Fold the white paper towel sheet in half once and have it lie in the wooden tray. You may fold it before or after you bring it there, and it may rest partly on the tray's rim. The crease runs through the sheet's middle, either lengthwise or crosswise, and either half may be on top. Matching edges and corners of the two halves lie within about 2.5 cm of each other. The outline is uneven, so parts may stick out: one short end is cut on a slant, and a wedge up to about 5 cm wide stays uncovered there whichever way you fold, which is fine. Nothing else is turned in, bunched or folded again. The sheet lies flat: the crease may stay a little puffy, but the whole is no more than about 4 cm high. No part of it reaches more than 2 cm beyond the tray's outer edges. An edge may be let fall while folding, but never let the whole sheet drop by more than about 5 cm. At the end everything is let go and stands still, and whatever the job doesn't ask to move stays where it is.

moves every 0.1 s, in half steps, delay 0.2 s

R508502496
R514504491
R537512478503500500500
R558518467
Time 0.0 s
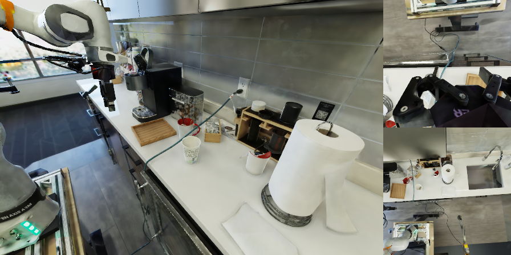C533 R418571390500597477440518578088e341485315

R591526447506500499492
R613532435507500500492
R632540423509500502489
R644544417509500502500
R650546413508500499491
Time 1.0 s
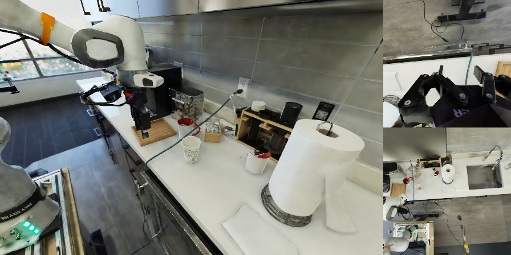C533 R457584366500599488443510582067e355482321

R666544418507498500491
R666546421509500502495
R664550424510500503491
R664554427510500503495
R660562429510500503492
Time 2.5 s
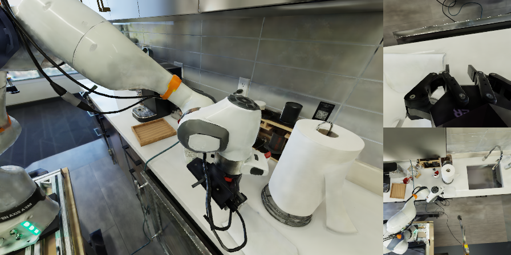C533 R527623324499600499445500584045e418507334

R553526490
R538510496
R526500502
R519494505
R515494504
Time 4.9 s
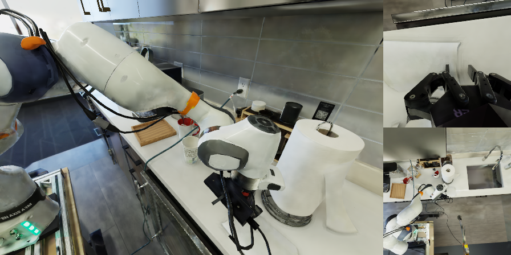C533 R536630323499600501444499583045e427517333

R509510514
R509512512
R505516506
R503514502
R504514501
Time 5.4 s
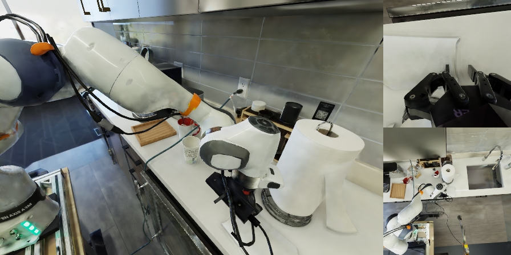C533 R538632326499600501442499582045e428519333

R504516501
R506512502
R506514502
R506516502
R506514502
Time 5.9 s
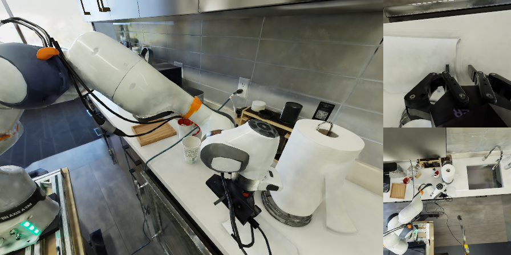C533 R537635326498600501442498582045e429521334

R509516502498504496500
R509518502498504496500
R512514501499504494500
R512516501498504493500
R512522501498504493500
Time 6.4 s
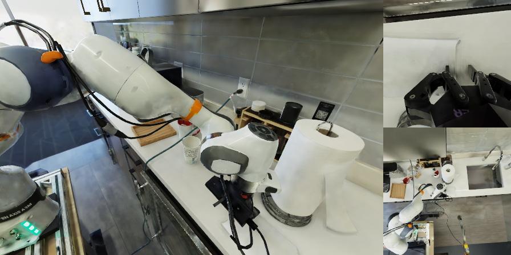C533 R536637326497600501442498582045e429521334

R512522501498504493500
R510526500499504494500
R510532500499504494500
R510532500498504496500
R510536500498504496500
R500500500500500500500
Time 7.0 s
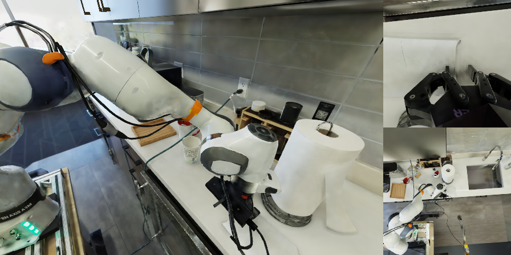C533 R537637326497600501442498582045e429522334

hold
hold
R497504500
R497504500500500500480
R497502500500500500480
R497502500500500500466
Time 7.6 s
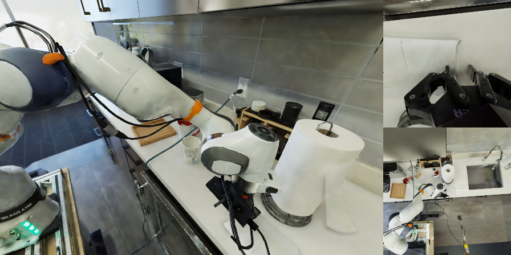C533 R537637326498600501442498582044e430522334

R494502501499500502476
R493502502499500502478
R494506498499500502488
R496506495497500500491
R496504495497500500492
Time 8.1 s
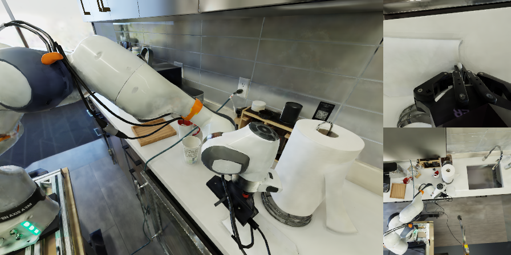C533 R537636326498600502442497582009e429522333

R496504495497500500492
R496504495
R496502495
R496502495
R498502496
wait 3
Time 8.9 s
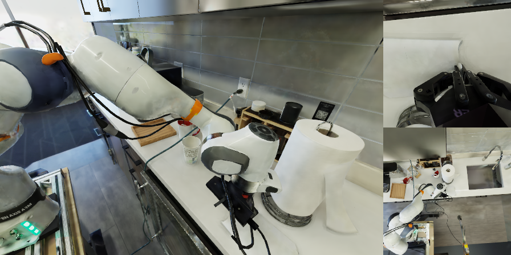C533 R537637326497600501442498581009e429521334

R495494504
R491486508
R482462524500504497492
R471440538498504496492
R464406550498506496492
R463378555498506493492
R471358538499506494492
R474352518
R491366486
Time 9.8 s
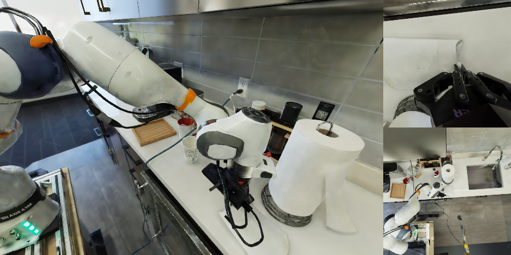C533 R534625334499600500443500582009e424515335

R508384460
R529420436
R550450422
R564488413
R575518412
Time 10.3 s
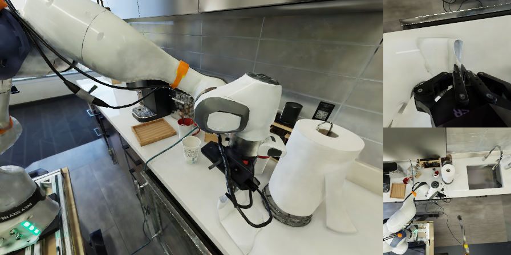C533 R535607327499600500445500584009e420509333

R579548420
R578564431
R574572446504496498492
R570574458505496496492
R564570469505496496492
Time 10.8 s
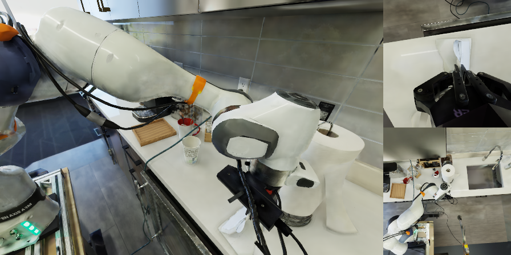C533 R542614310498600497446501584009e427518328

R561564473506496495492
R556554483506496495492
R549550489506496495492
R542532497506496495492
R539516505506496495492
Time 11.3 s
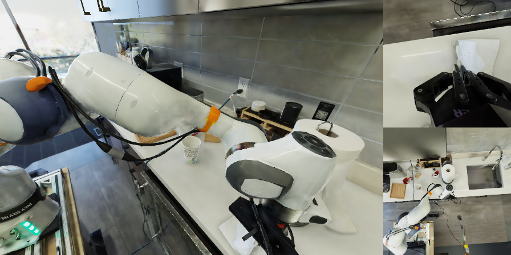C533 R548630301497600497446501584009e435532323

R535498510506496495492
R529488512506496495492
R525484514506498495522
R519484515506498495522
R517484513508498496521
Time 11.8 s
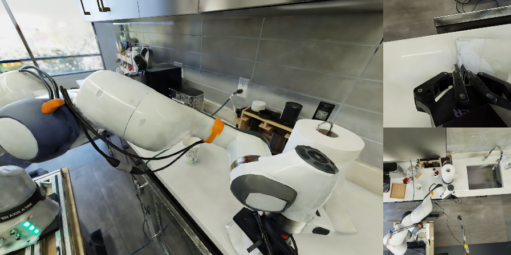C533 R551635299498600497445502584009e437539321

R517486513508498496511
R514488511505498496500
R511492506
R505498504
hold
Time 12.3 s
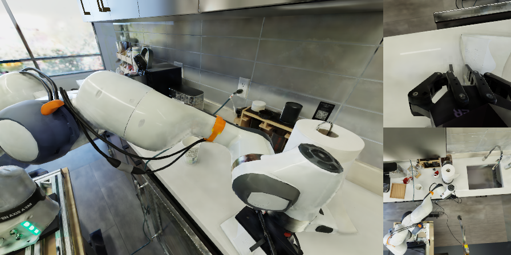C533 R553633301500600499445500583031e438540321

hold
hold
hold
hold
R494492501500514500500
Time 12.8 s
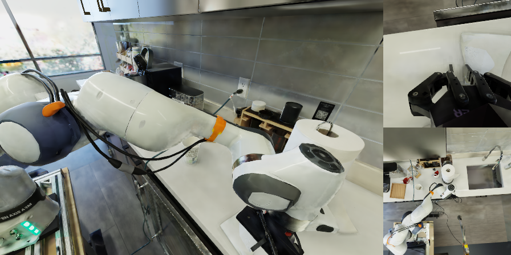C533 R554633301500600500444500583031e438540321

R492488501500530500500
R482480501500558500505
R473472499499580502505
R462468501499594502507
R452466503498600503500
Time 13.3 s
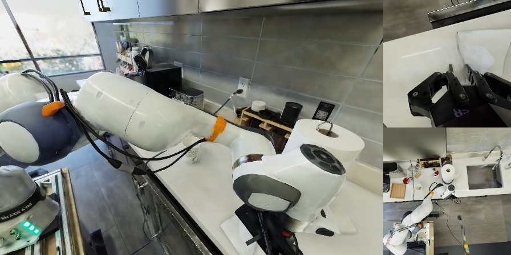C533 R554633301500600501458499591034e438540321

R444472505496604502500
R439480504496606502500
R438488503496608499500
R436494501497608498500
R433498499497608498500
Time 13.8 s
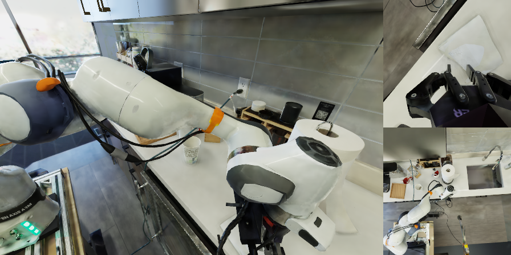C533 R548629302499600501524499597039e435532326

R431500498497608498500
R437498497497594498500
R444496497497578498500
R455492496497552498500
R466492494497532498500
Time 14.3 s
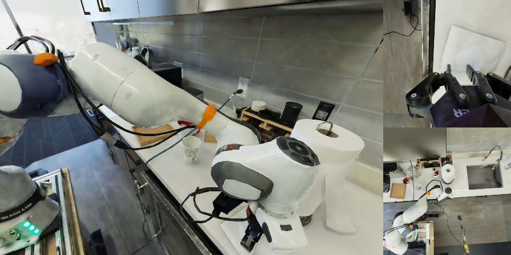C533 R541630303499600501574501567039e432526330

R474490495498518496500
R479492494498512496500
R482492494498510496500
R482492494498510496500
R480494497498508499500
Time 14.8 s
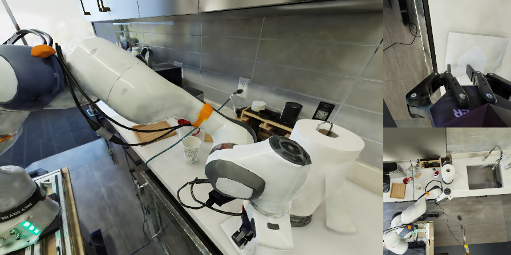C533 R539630303499600500581501559039e430523332

R477502497
R480508497
R485512496
R494512495
R500508497
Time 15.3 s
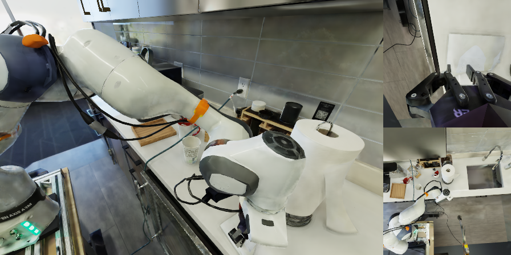C533 R537628303501600500583500556039e428520333

R504502498
R506500499
R506500499
R506500499
R506500499
R506500499
R506500499
R504502498
R504502498
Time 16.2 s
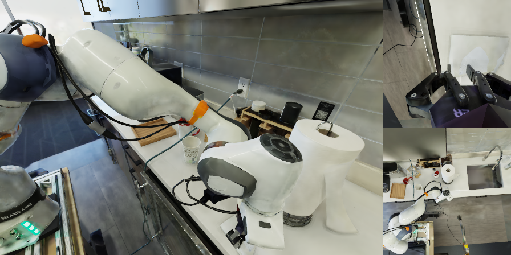C533 R536629302500600500583500555039e428520333

R502504497
R501504498
R500504497
R500504497
hold
hold
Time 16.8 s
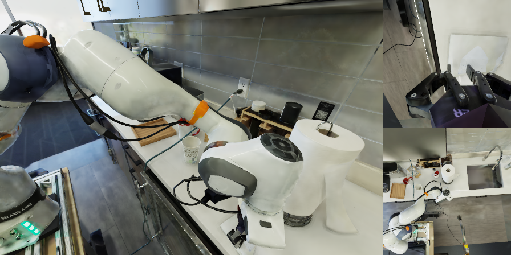C533 R537629302500600500583500556039e428520333

hold
hold
hold
hold
hold
hold
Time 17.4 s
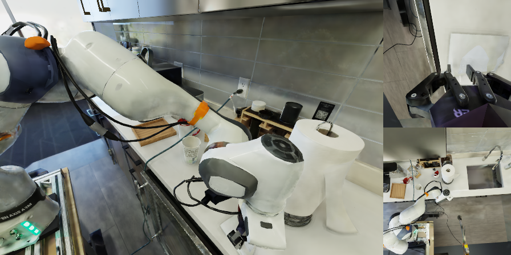C533 R537629302500600499583500555039e429521333

hold
R496502499502502501500
R494506498502506501500
R491514498502510501500
R490520497502510501500
R492526501502508501500
R493528502501506498500
R496528505
R499526504
R501526506
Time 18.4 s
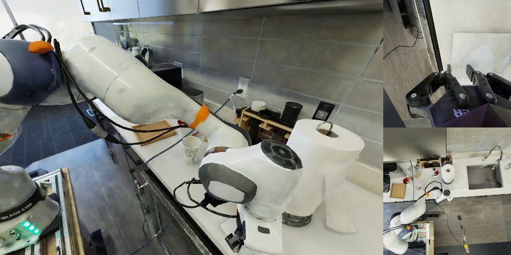C533 R535633301498600499585502553039e430522333

R502526507504504495500
R502524507504504495500
R504522505504504495500
R504518505504502495483
R504516505504502495483
